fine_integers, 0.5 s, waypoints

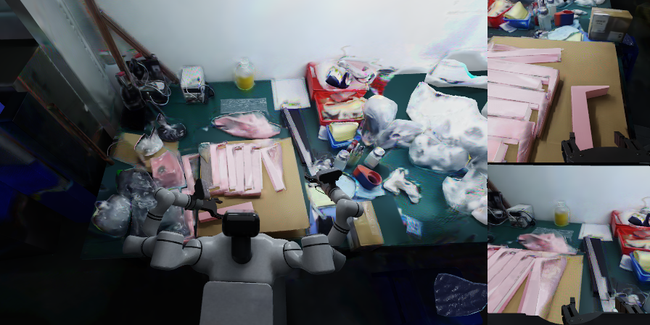R 426 -327 267, 78 21 -59, 26 -97 1, 66. L 264 122 191, 15 -60 -79, -97 -25 0, 66. Camera -183 -31 1358, 52 4 -85, 3 -100 -2
42633,-32687,26730,-26776,-3590,-13671,6560,26395,12207,19101,20914,-16109,7195,6560

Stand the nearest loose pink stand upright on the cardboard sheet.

42633,-32687,26730,-26776,-3590,-13671,6560,27644,11233,12864,20905,-16210,7140,6560
